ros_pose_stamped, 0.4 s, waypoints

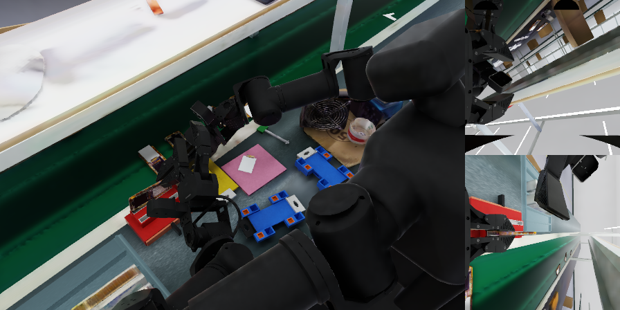R 474 245 89, 1 92 -39, 100 -2 0, 9. L 437 175 255, 83 -50 24, -44 -34 83, 72. Camera -56 497 862, 47 -44 -77, -69 -73 0
right_pose: {position: {x: 0.4741, y: 0.2450, z: 0.0891}, orientation: {x: -0.594, y: -0.585, z: -0.393, w: 0.387}}
right_gripper: {position: 0.0087}
left_pose: {position: {x: 0.4370, y: 0.1747, z: 0.2547}, orientation: {x: 0.600, y: 0.148, z: 0.559, w: 0.553}}
left_gripper: {position: 0.0720}

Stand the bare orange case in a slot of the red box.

right_pose: {position: {x: 0.4731, y: 0.2426, z: 0.0799}, orientation: {x: -0.615, y: -0.604, z: -0.362, w: 0.354}}
right_gripper: {position: 0.0000}
left_pose: {position: {x: 0.4370, y: 0.1747, z: 0.2548}, orientation: {x: 0.598, y: 0.148, z: 0.561, w: 0.553}}
left_gripper: {position: 0.0723}
